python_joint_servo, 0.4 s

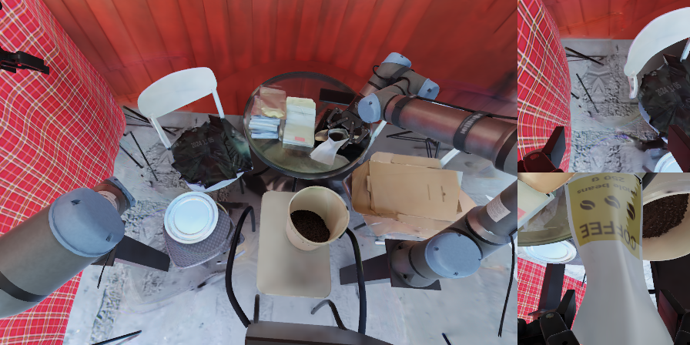R joints -58 -103 -108 -74 133 68, 378 -269 174, -52 48 -71, -68 -73 0, 72. L joints -44 -55 -110 -84 70 40, 379 633 429, 49 1 -87, 2 -100 0, 87. Camera -141 -25 946, 44 2 -90, 7 -100 1
right.servo_j([-1.016, -1.793, -1.890, -1.287, 2.319, 1.185])
right.gripper.move(0.072)
left.servo_j([-0.772, -0.952, -1.920, -1.458, 1.226, 0.699])
left.gripper.move(0.087)

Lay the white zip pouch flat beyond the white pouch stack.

right.servo_j([-1.016, -1.751, -1.828, -1.392, 2.317, 1.176])
right.gripper.move(0.032)
